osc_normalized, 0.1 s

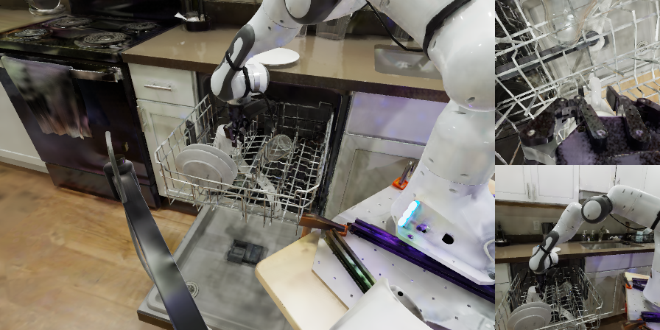R 676 47 -245, -4 5 -100, -32 95 6, 36. Camera -160 548 387, 67 -43 -61, -54 -84 0

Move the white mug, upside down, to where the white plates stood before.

[-0.001, 0.000, -0.002, 0.000, 0.000, 0.000, 0.45]
